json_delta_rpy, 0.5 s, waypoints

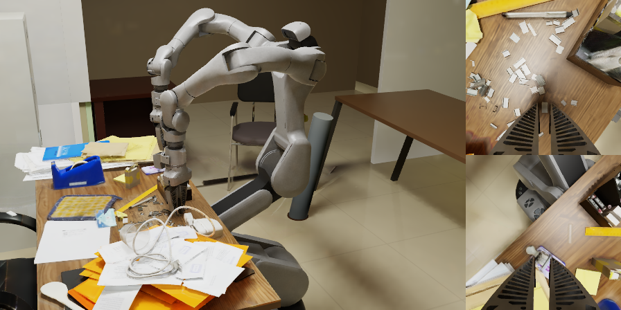R 186 -271 117, 0 -1 -100, 67 74 -1, 26. L 227 153 19, 0 0 -100, -84 -54 0, 19. Base. Camera 559 1747 818, -30 -89 -34, -95 32 0

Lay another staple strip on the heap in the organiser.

{"right": {"position": {"x": 0.0, "y": -0.1, "z": -0.1}, "rotation": {"roll": -0.1, "pitch": 0.0, "yaw": 0.0}, "grip": 0.23}, "left": {"position": {"x": -0.9, "y": -0.2, "z": -4.1}, "rotation": {"roll": -0.1, "pitch": 0.1, "yaw": 0.1}}, "base": {"forward": -0.1, "left": 0.0, "turn_left": 0.0}}
